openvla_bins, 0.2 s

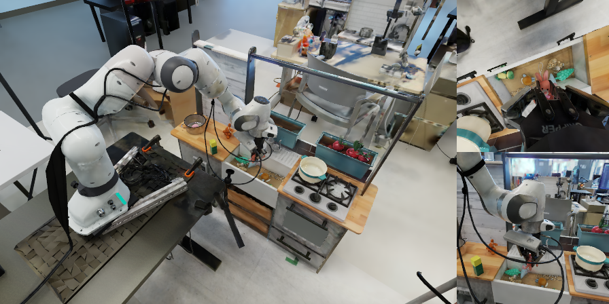R 134 28 1291, -1 72 69, -57 -57 59, 24. Camera 1152, 0 -70 -71

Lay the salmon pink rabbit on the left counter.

116 101 111 130 123 121 1
